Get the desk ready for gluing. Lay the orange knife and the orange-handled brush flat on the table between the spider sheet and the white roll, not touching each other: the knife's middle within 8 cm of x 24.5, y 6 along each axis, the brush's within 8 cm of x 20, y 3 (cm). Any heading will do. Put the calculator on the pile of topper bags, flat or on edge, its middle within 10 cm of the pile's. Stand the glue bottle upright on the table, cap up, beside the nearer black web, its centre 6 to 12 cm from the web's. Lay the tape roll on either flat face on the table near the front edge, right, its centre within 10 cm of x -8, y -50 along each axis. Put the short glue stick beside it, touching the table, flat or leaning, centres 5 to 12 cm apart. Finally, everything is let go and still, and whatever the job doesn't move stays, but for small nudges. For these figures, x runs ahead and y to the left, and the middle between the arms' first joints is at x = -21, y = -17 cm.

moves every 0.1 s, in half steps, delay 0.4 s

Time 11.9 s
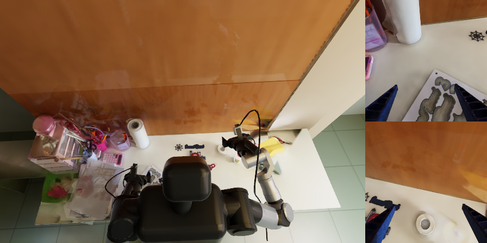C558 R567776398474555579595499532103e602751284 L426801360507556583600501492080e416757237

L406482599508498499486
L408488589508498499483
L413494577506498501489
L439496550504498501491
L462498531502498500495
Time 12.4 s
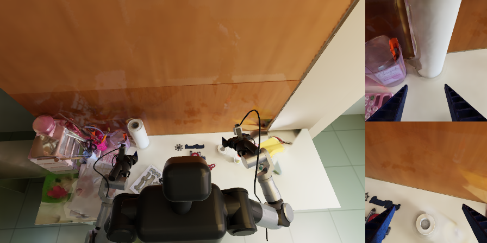C558 R567776398474555579595499532103e602751284 L405794386507548587600500492050e400760258

L486502514
L496500503
hold
hold
L501506508
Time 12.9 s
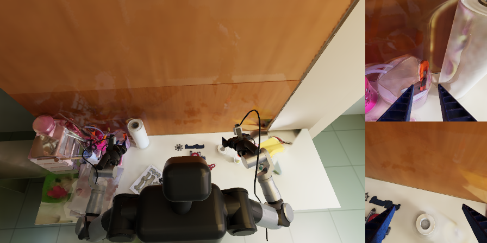C558 R567776398474555579595499532103e602751284 L394793396506546589600500493039e392756269

L502510518
L503520539
L503526553
L503530557
L503532557
L502524543
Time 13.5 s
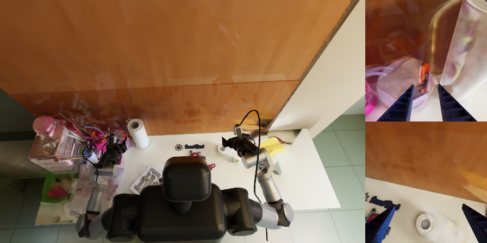C558 R567776398474555579595499532103e602751284 L394795400506546589600501493039e392757273

L502516529
L500508512
L502504502
L502500500500500500462
L502500500500500500462
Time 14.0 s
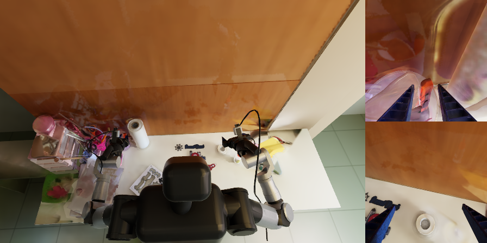C558 R567776398474555579595499532103e602751284 L394801413506546589600501493038e394758285

L502500500500500498477
L502500500500500498478
L500502500500500500478
L500500500500500500478
hold
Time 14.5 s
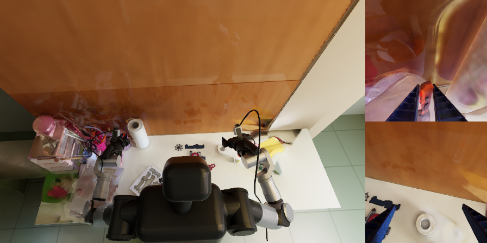C558 R567776398474555579595499532103e602751284 L394801413506546589600500493023e394758286

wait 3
L500484500
L500468500
L498426502
L498396502
L499376504
L504376501
L517400478496504503490
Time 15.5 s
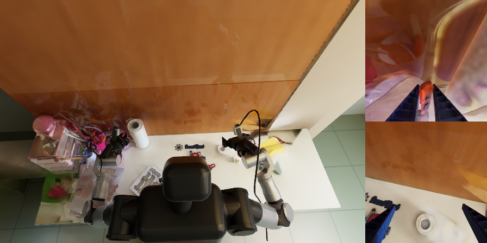C558 R567776398474555579595499532103e602751284 L394795412506547588600499494023e393757286

L528426457490506503490
L544466429481510504490
L556496409473512507490
L569524420470518510490
L574536441472524514490
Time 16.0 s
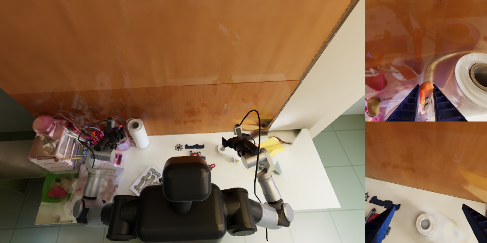C558 R567776398474555579595499532103e602751284 L397770408507551586600500492023e386749286

L581558470471532520490
L587570495473538525490
L589584514474540527490
L592590524474542527490
L591592526472542527490
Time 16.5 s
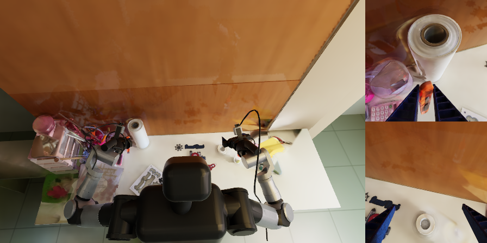C558 R567776398474555579595499532103e602751284 L415777390514573567596507472023e383743289

L589592528474542529490
L577590528477536525490
L565588525481530520490
L543584524488518513490
L529580522493508507490
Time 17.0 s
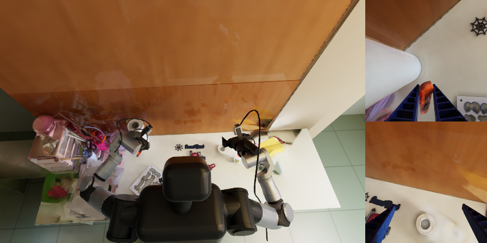C558 R567776398474555579595499532103e602751284 L440803396513592538571518432023e397745314

L514572520
L510570515
L502560514
L500548512
L497532510
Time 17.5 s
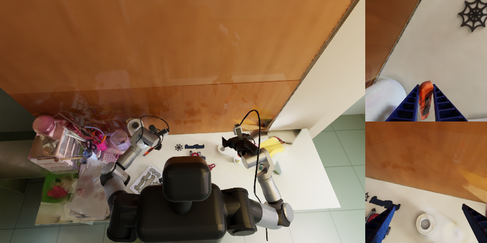C558 R567776398474555579595499532103e602751284 L450824402510595529561518423023e414748326

L499520506
L500510502
hold
L500500500500500500519
L500498500500500500519
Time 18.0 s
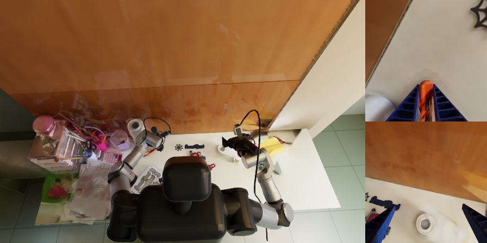C558 R567776398474555579595499532103e602751284 L450833404509595529561518423022e420750327

L500498500500500500515
hold
hold
hold
L498492500
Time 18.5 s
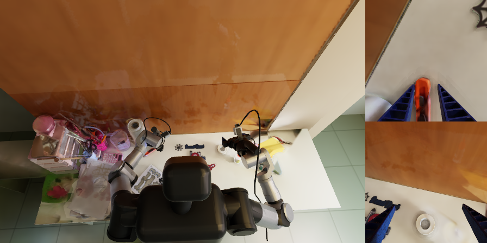C558 R567776398474555579595499532103e602751284 L450833404509595529561518423039e421750327

L499486496
L495470489
L492458483502498498500
L472452468512492500500
L454452452520486503500
L433452439526478503500
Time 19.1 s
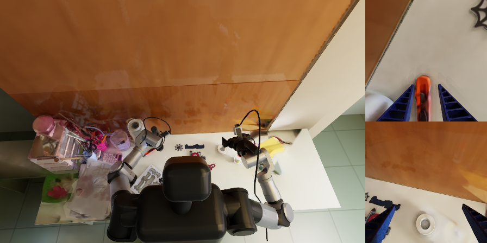C558 R567776398474555579595499532103e602751284 L449829403509595529562518423040e414750323

L425448440532474502500
L414448446534474502500
L411446458534472502500
L402446477536470503500
L398444491538468503500
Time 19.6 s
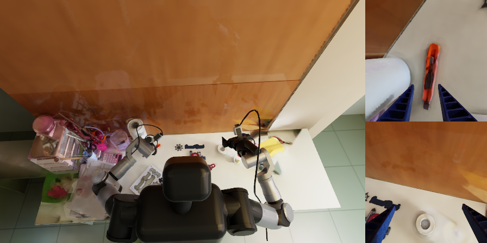C558 R567776398474555579595499532103e602751284 L432815391498586551575535444040e398751306

L389444501538466503500
L386444507536466503500
L382442511536466505505
L383442513538466505500
L396452508534468502500
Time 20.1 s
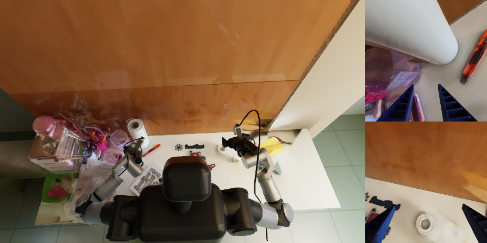C558 R567776398474555579595499532103e602751284 L407802388479566572584550479040e388751286

L408460506530472502500
L437474504520482503500
L460488501510488501500
L482494502504494501500
L496498501
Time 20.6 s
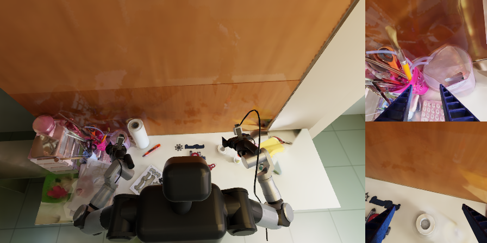C558 R567776398474555579595499532103e602751284 L377786391453537580582553524044e389754276

hold
hold
hold
L495504507
L490508515
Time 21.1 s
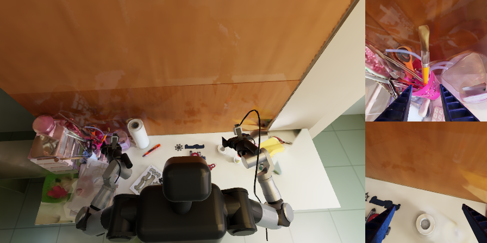C558 R567776398474555579595499532103e602751284 L374785392449535579580552528044e390755276

L478516531
L470522544
L465524548
L467524548
L475518535
L483512522
L493508509
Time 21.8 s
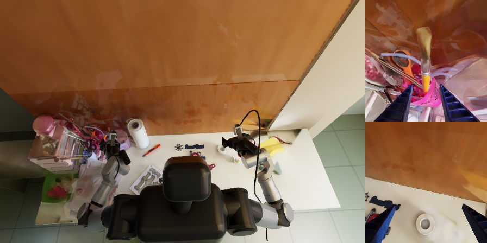C558 R567776398474555579595499532103e602751284 L367789402450534579580553528044e391756282

L500504502
L502502500500500498460
L502502500500500498460
L500500500500500500470
L500500500500500500486
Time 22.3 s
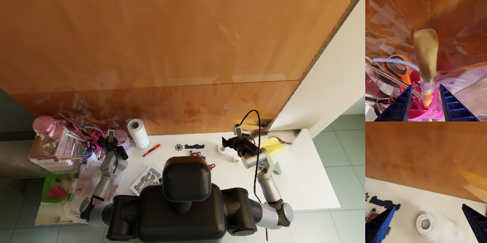C558 R567776398474555579595499532103e602751284 L364791405449535579580552529037e392756287

L500500500500500500486
L500500500500500500486
L510486501
L518470502
L537436507
L551412509
L565396513
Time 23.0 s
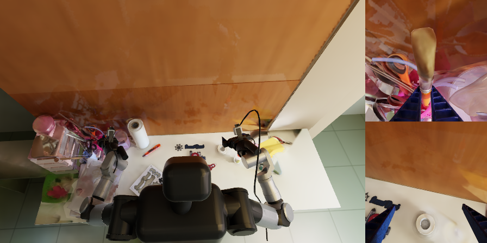C558 R567776398474555579595499532103e602751284 L365790405449535579580552529015e392755288

L565394511
L561400512
L557404512
L541432507
L527456506
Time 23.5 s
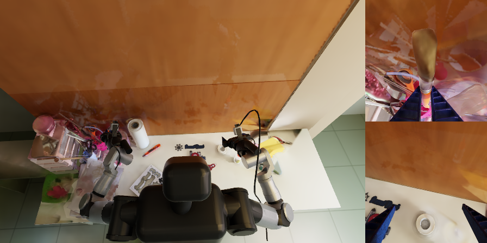C558 R567776398474555579595499532103e602751284 L379767407449535578580552529015e391753294

L512484502
L506494503
hold
hold
hold
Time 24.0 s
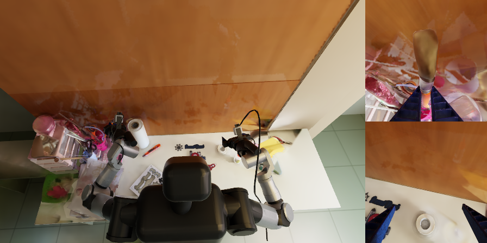C558 R567776398474555579595499532103e602751284 L386755408449534579580552529015e392750301

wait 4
L499504494494506497490
L497506490487510494490
L490508481477520493490
L490514472465530487490
L476530469469524490490
L467544471477518493490
L460578470483510494490
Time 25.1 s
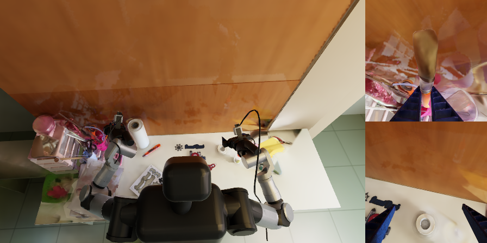C558 R567776398474555579595499532103e602751284 L387758406459546579585551514015e389748299

L445588475494502497490
L451598473
L453592474
L462572479
L468558484
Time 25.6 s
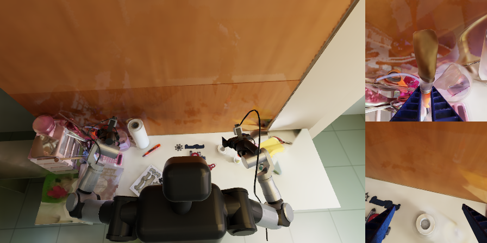C558 R567776398474555579595499532103e602751284 L380773399476563574589545490015e382743289

L487536490
L501524490
L519508496
L529502498
L536498499
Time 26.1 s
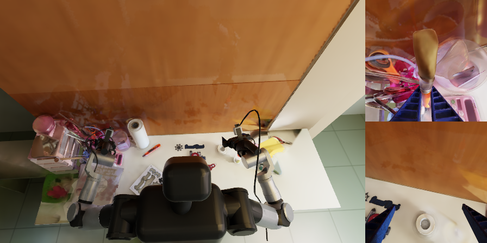C558 R567776398474555579595499532103e602751284 L371790395475564573589545491015e384748280

L538498499
L530498500
L522498501
L510498501
L506498501
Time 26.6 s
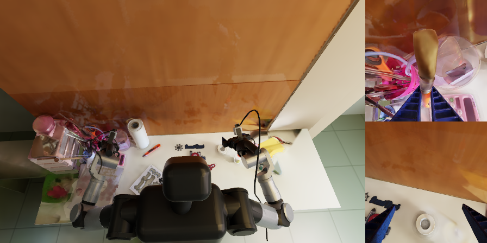C558 R567776398474555579595499532103e602751284 L379791394475564573589545491015e386750280

hold
hold
hold
hold
L500488500
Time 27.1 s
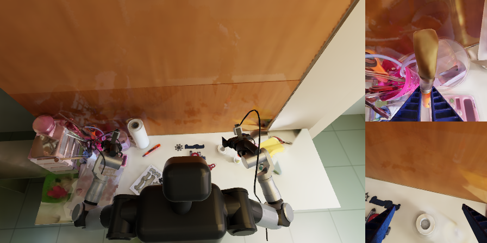C558 R567776398474555579595499532103e602751284 L381791394475564573589545491015e386750281

L498478500
L500452502500502500490
L502436502
L528440500492510501490
L556458491484518500490
L588476487478526497490
L611496482470532496490
L621508482468536498490
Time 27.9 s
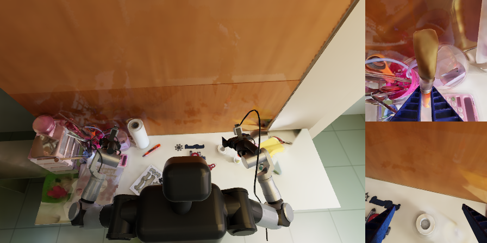C558 R567776398474555579595499532103e602751284 L385780392479568570589543484015e384746286

L619514481468534498490
L617526481468534496490
L617534483468534496490
L613544483468530496490
L609548484470530496490e541492568
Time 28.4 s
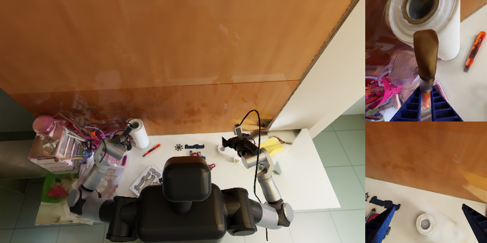C558 R567776398474555579595499532103e602751284 L415782387501586550580530447015e386741301

L590554494478524497490e535492553
L568558505486516498490
L549566511490508499490
L534568519
L525570522
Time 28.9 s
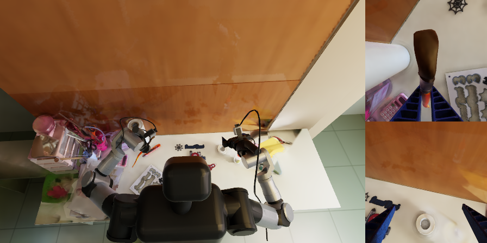C558 R567776398474555579595499532103e602751284 L442795383514596526563511423015e396742316

L523572521
L518568518
L516562516
L511554511
L505548509
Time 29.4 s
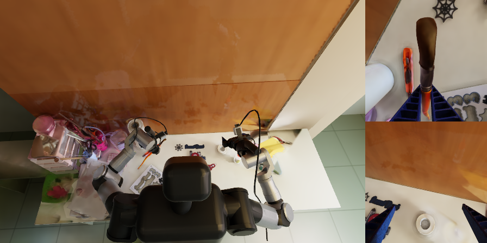C558 R567776398474555579595499532103e602751284 L451813388515596523561509422015e405747321

L503548508
L503548506
L503546506
L503544506
L501532504
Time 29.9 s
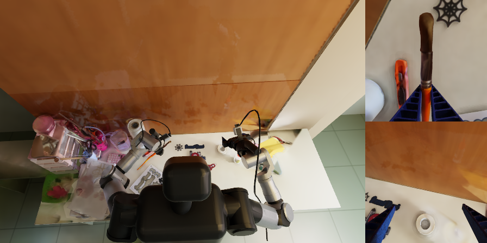C558 R567776398474555579595499532103e602751284 L454825391515596523562509422015e411751322

L499520504
L499508504
hold
L500500502500500500514
L500498502500500500514
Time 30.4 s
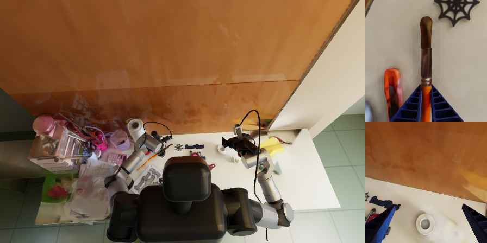C558 R567776398474555579595499532103e602751284 L455834392515596522562508422015e416753322

L500498502500500500511
hold
hold
hold
hold
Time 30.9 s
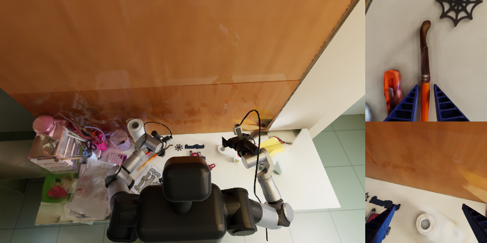C558 R567776398474555579595499532103e602751284 L455834393515596522562509422027e416753322

hold
hold
hold
hold
L498492498
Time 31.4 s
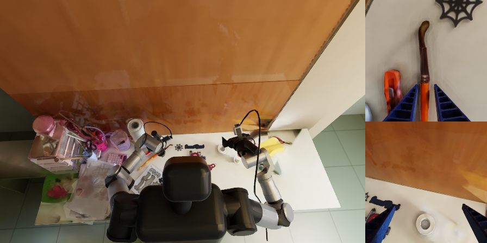C558 R567776398474555579595499532103e602751284 L455834393515596522562508422027e416753322

L497486496
L493472493502498500500
L490462487502496500500
L476458481510476501508
L465462471516458502508
L455472460520444503514
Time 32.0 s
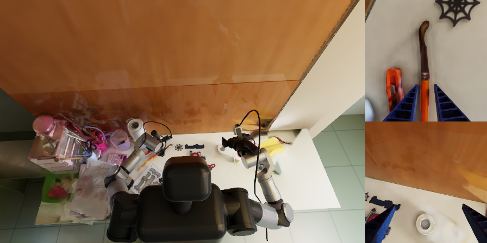C558 R567776398474555579595499532103e602751284 L454830391514596522563509423027e413753319

L447478461526430503510
L442486462526428503514
L442490466526428501510
L439496474526426501515
L438504480526426503510e544542459
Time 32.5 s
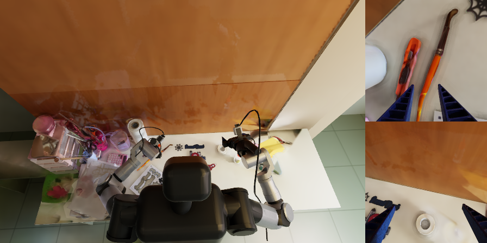C558 R567776398474555579595499532103e602751284 L441822384493590542592522467046e407758309

L435508485526424503514e554538471
L431516487524422501510
L429516491524424503515
L429516491524424503510
L428512493524422503514
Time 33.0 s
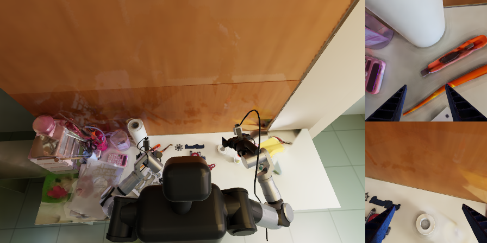C558 R567776398474555579595499532103e602751284 L425821380461579548591524534066e413766299

L428512493524422505510
L436510494522432505512e547492542
L444510493518442502508
L462508495512460502507
L478504499508476503500
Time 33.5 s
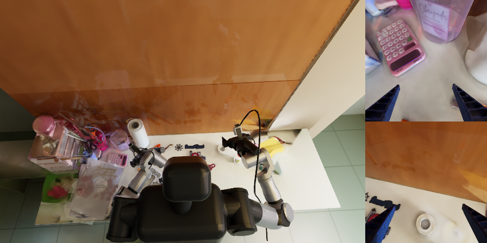C558 R567776398474555579595499532103e602751284 L405824378429567522537508593090e426769304

L492502501504490501500
hold
hold
hold
L494504499
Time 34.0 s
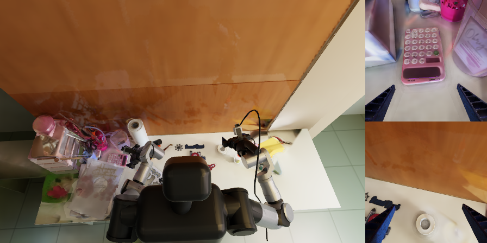C558 R567776398474555579595499532103e602751284 L397825377424565508511501599098e432767310

L490510499
L478520497
L470530496
L467534492
L467534492500498502500
L474524495e483492508
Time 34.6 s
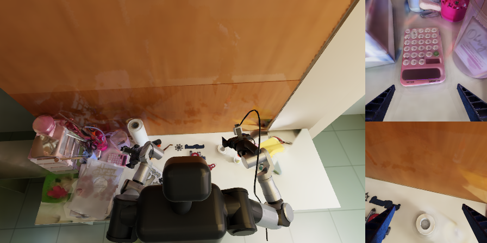C558 R567776398474555579595499532103e602751284 L395828377424565509511500599098e431766311

L484514496e483492510
L492502501
hold
L498500500500500500460
L500500500500500500460
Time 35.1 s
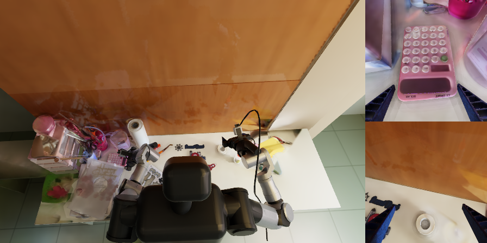C558 R567776398474555579595499532103e602751284 L389834376424564508510500599098e429766311

L500500500500500500460
L500500500500500500460
L500500500500500500460
hold
L500488502500498500490
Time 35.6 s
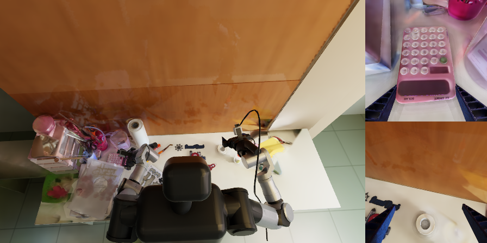C558 R567776398474555579595499532103e602751284 L389834376424564508510500599088e428765311

L499476504500496500490
L498444512500494500490
L498422514500492500490
L500402516502494498490
L501392508
L501388504
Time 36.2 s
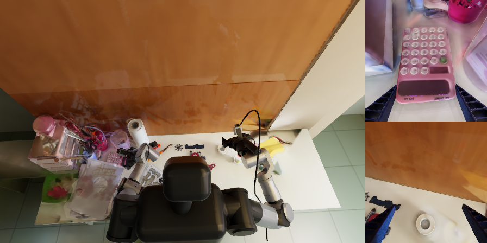C558 R567776398474555579595499532103e602751284 L389829376424564505507502600088e427765312

L502390502504502501490
L512426473503512496490
L514446455503522496490
L516474427502534498490
L515490413504542499490
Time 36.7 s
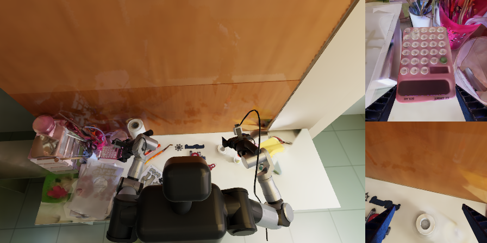C558 R567776398474555579595499532103e602751284 L389799377423564506509501600088e428767307

L497502397502534500490
L477500396502524500490
L454502389500512500490
L439500383
L436504389
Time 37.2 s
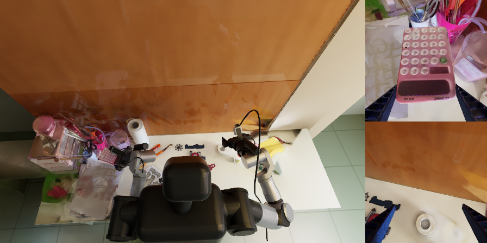C558 R567776398474555579595499532103e602751284 L391795360429565528537500593088e431773285

L439506399
L459516432
L475524460e481468447
L492524485e475478475
L497518494
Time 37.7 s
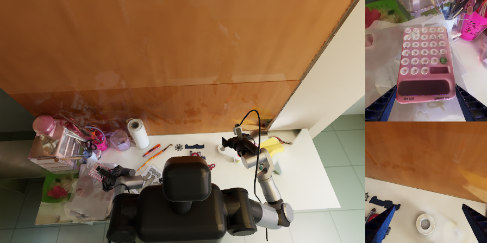C558 R567776398474555579595499532103e602751284 L377797331431565532542500591088e423769252

L500510500
L498502498
L498500498500500500516
L498498498500500500516
L498498500500500500513
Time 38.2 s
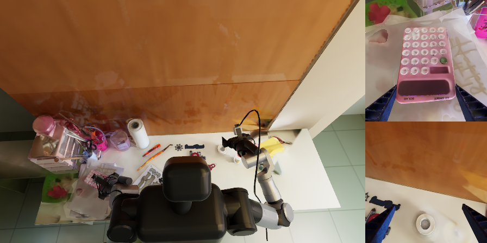C558 R567776398474555579595499532103e602751284 L375801328431565532542500591088e420764243

Le488496500
Le488496500
hold
L500494500
L502488500
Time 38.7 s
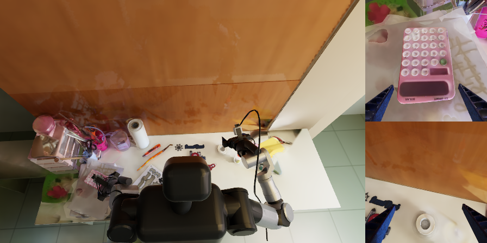C558 R567776398474555579595499532103e602751284 L375801328431565532542500591102e420764243

L505474507
L507464511502502502500
L513456536505510507500
L523454555505516509500
L530458566507520509500
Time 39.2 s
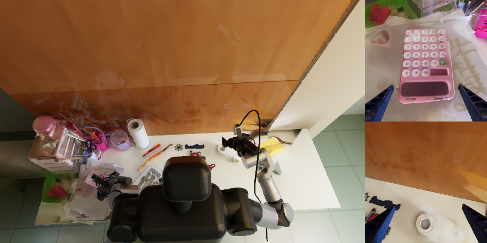C558 R567776398474555579595499532103e602751284 L376799328431565531542501591102e418765244

L529462568507520509500
L520474549505514507500e508514529
L512484530503508504500e514512516
L505496511
L501500504
